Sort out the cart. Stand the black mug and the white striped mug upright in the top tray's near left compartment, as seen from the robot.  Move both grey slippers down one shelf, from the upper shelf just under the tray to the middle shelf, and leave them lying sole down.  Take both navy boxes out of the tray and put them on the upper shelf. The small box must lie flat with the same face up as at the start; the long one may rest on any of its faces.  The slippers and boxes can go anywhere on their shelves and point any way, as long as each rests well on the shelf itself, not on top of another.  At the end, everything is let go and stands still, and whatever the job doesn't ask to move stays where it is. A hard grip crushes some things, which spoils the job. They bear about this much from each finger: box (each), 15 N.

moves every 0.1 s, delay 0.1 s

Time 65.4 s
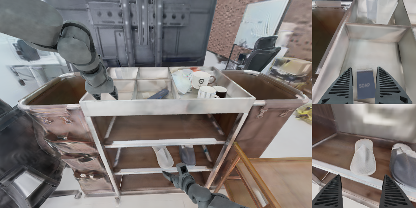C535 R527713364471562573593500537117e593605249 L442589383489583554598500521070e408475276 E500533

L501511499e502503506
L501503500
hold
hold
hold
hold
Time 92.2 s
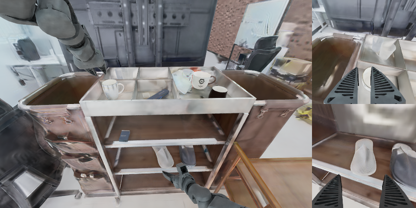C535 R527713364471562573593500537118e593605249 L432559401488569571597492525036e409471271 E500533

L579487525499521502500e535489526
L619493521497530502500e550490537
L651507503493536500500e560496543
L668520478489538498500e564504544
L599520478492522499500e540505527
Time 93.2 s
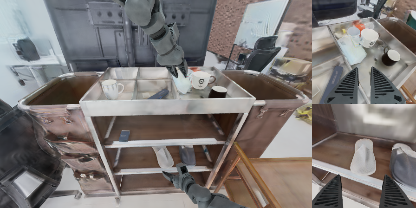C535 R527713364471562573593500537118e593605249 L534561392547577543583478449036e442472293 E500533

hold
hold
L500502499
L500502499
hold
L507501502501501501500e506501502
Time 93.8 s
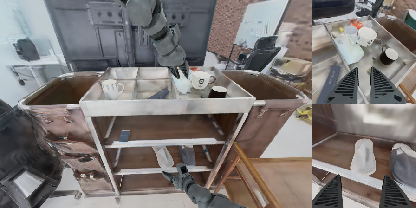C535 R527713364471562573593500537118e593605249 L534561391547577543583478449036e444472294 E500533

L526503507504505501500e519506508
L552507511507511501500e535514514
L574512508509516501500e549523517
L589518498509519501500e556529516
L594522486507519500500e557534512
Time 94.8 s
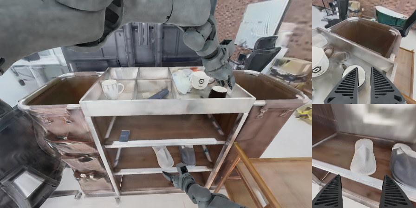C535 R527713364471562573593500537118e593605249 L590572387563570534555491417036e477491302 E500533

L502498501
L502497501
L501498501
L501498501
L500498501
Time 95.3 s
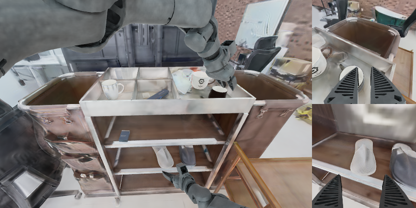C535 R527713364471562573593500537118e593605249 L590572387563570533554491417036e478491302 E500533

L500499502
hold
hold
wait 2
L500513502e499505504
L500538503e499516510
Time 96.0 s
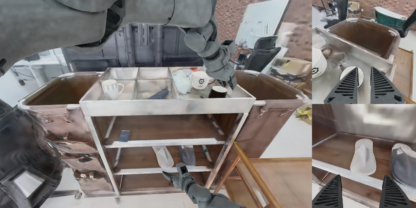C535 R527713364471562573593500537118e593605249 L590573388564569534555491417036e478492302 E500533

L499546501e498519511
L500527498e498511507
L500507499
hold
hold
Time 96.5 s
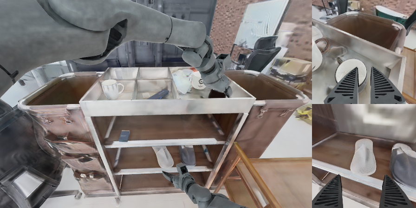C535 R527713364471562573593500537118e593605249 L590584388563569534555491417036e477497305 E500533

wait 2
L500501499500500500463
L500501499500500500463
L500494499500500500483
L500489499500501500485
L500480499500501500485
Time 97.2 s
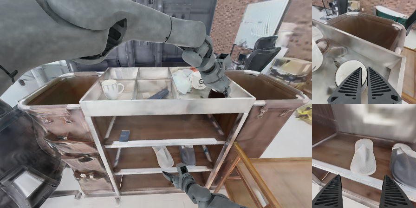C535 R527713364471562573593500537118e593605249 L590583388563570534554491417015e477495304 E500533

L501473501500500500485
L502466500
L502462499
L500456499
L498452498e502485489
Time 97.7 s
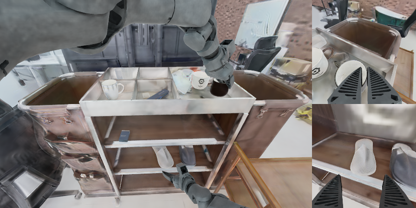C535 R527713364471562573593500537118e593605249 L589567388563570534555491417015e477490301 E500533

L488458492e481478495
L476468487500498500490
L473476488
L479478491
L489486497
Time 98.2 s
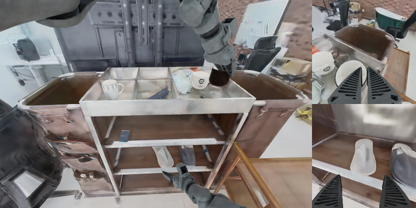C535 R527713364471562573593500537118e593605249 L581553382562571534556491417015e469481299 E500533

L498491500
L502495501
L502496501
L502496500
L502496500
L502497500
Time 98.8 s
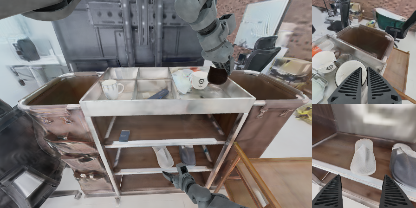C535 R527713364471562573593500537118e593605249 L580552382562570534556491417015e466479298 E500533

L501498500
hold
hold
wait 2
L497499501501499500490e498498499
L490497503501497500490e493493496
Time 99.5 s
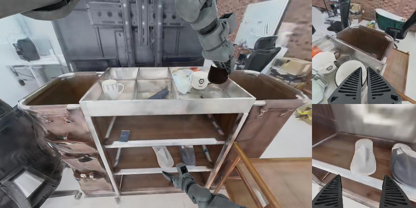C535 R527713364471562573593500537118e593605249 L580551382563569535556491418015e464478297 E500533

L478497506502494501490e486487492
L467495509502491501490e479482488
L456495509501489501490e474478484
L446496509500486500490e470476480
L438499506499483500490e467476476
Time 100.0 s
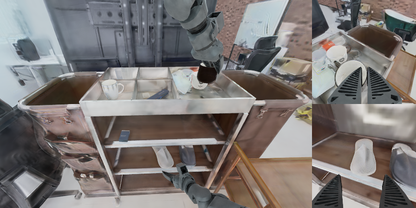C535 R527713364471562573593500537118e593605249 L562551385555570545569491428015e455470291 E500533

L435502502498482499490e467478474
L436504498497482499490e468481474
L442505495497483499490e473485477
L455505494497487499490e479490481
L472503495498492499490e487494488
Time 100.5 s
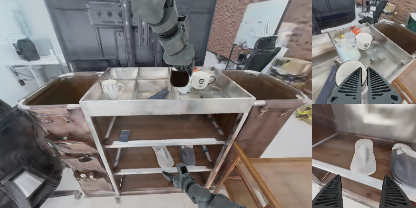C535 R527713364471562573593500537118e593605249 L533555383541573555587487453015e442462281 E500533

L488500498499497500490e494498495
L496500500
L498502501
L499502499
L499502499
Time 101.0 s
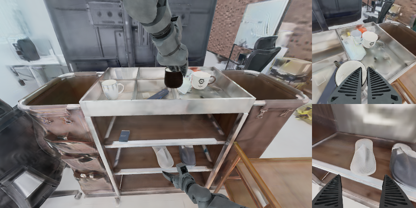C535 R527713364471562573593500537118e593605249 L530555382540573556589486456015e440461279 E500533

L499502499
hold
L480499508502496501490e493499496
L429495524505484503490e477495484
L372489533507470504490e458494469
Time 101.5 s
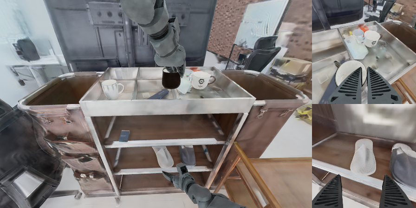C535 R527713364471562573593500537118e593605249 L517556386532573560593490464015e434461275 E500533

L344487519507463502490e445497457
L352494493505464499490e442503453
L387502475503471497490e449508457
L436503476501482496490e467509471
L478498489501493497490e485504486
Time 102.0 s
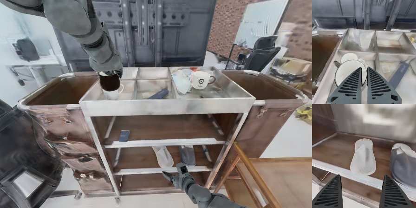C535 R527713364471562573593500537118e593605249 L453558382493570571598492517014e415462260 E500533

L497496498
hold
hold
hold
hold
hold
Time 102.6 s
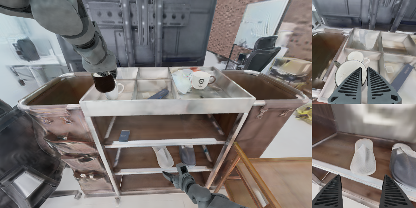C535 R527713364471562573593500537118e593605249 L452557382493570571598491518014e412463258 E500533

hold
hold
L498508502e501501505
L496528506500499501490e502505518
L496551508e503511533
L498565504e504515540
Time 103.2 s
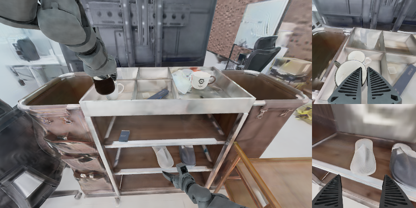C535 R527713364471562573593500537118e593605249 L450566385492569572598492519014e412464262 E500533

L502562499e504516537
L504543497499501499490e503512526
L503521497e501506511
L502505499
L502501500
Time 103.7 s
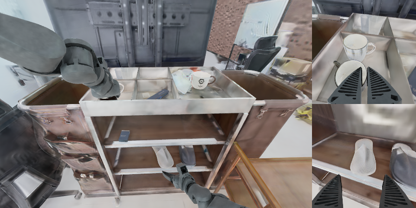C535 R527713364471562573593500537118e593605249 L450583384493570571598491519014e413469274 E500533

L502501499
L502501499
hold
L501501499500501500515
L501501499500500500515
L500492498500500500514
L500481497e489500487
L501468495e486497478
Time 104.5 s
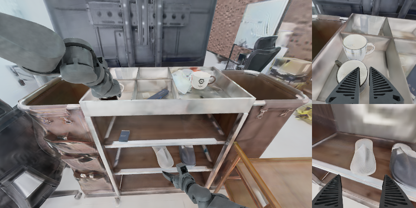C535 R527713364471562573593500537118e593605249 L451582384493570571598491519028e412469272 E500533

L500462495
L500461496500500500530
L500464496501500500530
L499478498501500500516
L499491500
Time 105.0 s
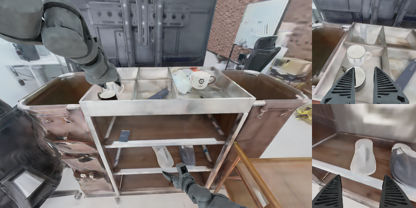C535 R527713364471562573593500537118e593605249 L451565381493570572598491518057e409466262 E500533

L499498500
hold
hold
L502498504501501500500e501500502
L511496516503505500500e504500507
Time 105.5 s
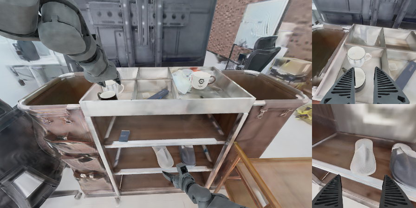C535 R527713364471562573593500537118e593605249 L451565381493569572598491518057e409466262 E500533

L523493530507510500500e507501514
L533494538509515500500e510502521
L544495542510519499500e512504526
L551497540510522500500e514506529
L558503531510525501500e516508532
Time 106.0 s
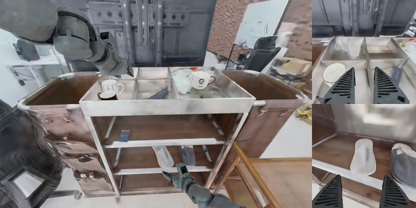C535 R527713364471562573593500537118e593605249 L470560400516557581599490487057e413468271 E500533

L562510520508526502500e516510532
L559518509505526503500e516512531
L555522499504526503500e515512528
L546524491502523503500e513512524
L534522489501517503500e510510518
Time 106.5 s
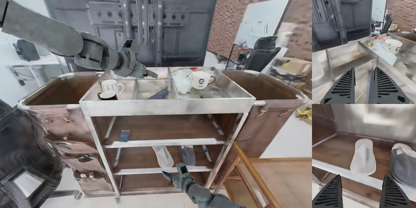C535 R527713364471562573593500537118e593605249 L498566405548550572584497447057e419472283 E500533

L520515492501510502500e506507511
L509506496500504500500e503503505
L503501500
hold
hold
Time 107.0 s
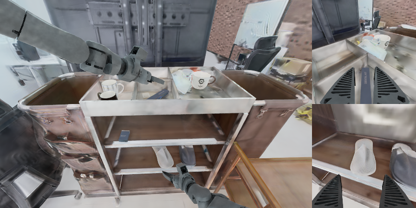C535 R527713364471562573593500537118e593605249 L504571402555551566577499437057e422474288 E500533

hold
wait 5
L499510501498500503500e507499503
L498532502492500508500e521500511
L500548498487500512500e532502517
L502542495488501511500e529503514
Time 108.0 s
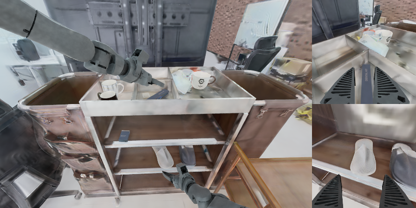C535 R527713364471562573593500537118e593605249 L505580403550561561578499437057e427474291 E500533

L502522496494501506500e515502508
L500507498
L500502498
L500502498
L500502499
L500502498
L499501498
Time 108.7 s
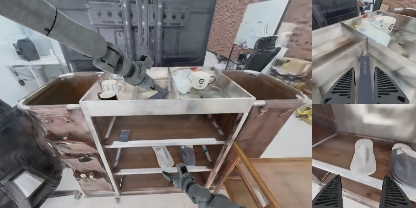C535 R527713364471562573593500537118e593605249 L505585403548566557577499437057e432475294 E500533

hold
hold
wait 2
L500506500e500503503
L499516499e500508507
L500519499e500509508
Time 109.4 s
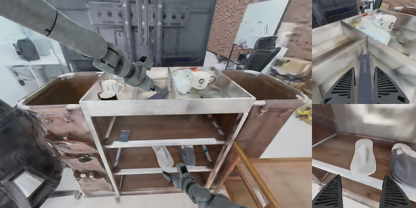C535 R527713364471562573593500537118e593605249 L505588402548567557577499437057e432475294 E500533

L499512500e500506505
L499504501
hold
hold
hold
hold
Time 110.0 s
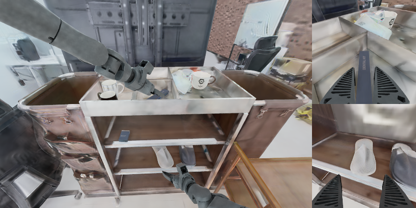C535 R527713364471562573593500537118e593605249 L505591402548567557577499437057e432477296 E500533

hold
hold
L500500500500499500472
L500500500500499500472
L501499499500500500487
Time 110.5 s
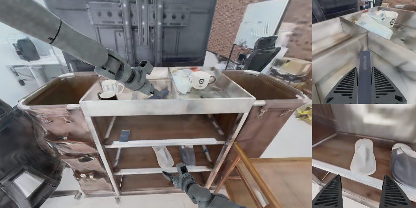C535 R527713364471562573593500537118e593605249 L505591402547567558578499437029e432477296 E500533

hold
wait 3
L501500499500500500506
L501500499500500500506
L500500500500500500496
L500499501500500500493
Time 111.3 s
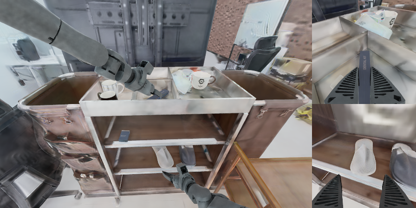C535 R527713364471562573593500537118e593605249 L505591402547567557578499437032e432477296 E500533

hold
hold
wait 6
L500494499
L500487499501500499500
L500476499502500498500
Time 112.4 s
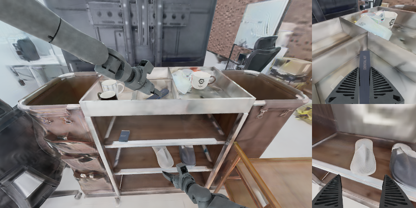C535 R527713364471562573593500537118e593605249 L505589402547567558578499437029e432476294 E500533

L500470498502500497500
L499462498503500497500
L499457498504500497500
L500450498504500497500
L500445497504500496500
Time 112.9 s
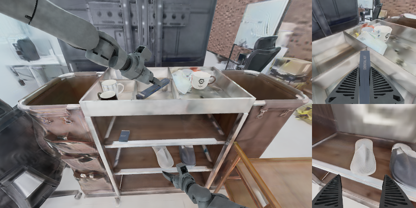C535 R527713364471562573593500537118e593605249 L505570401551561561577499437029e427470286 E500533

L507449486506503494500
L514456476507507492500
L520462468508510491500
L522465464508511490500
L524466461507511489500
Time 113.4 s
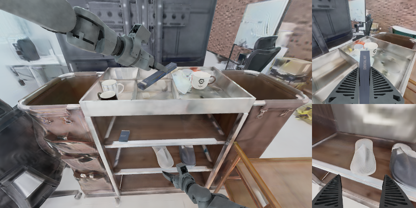C535 R527713364471562573593500537118e593605249 L513549388565547559568498427029e417468275 E500533

L524466462507511489500
L524466461508512489500e469517489
L524467461508512489500e470520492
L523467462507511488500
L523469463507510489500
